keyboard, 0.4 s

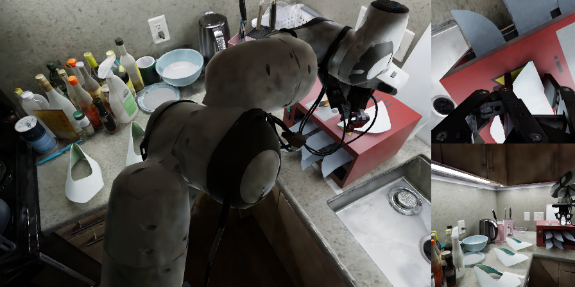R 316 649 551, 1 100 -1, -4 1 100, 40. Camera 862, -8 79 61, 99 10 0

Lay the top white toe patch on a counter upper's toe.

> d1 x40
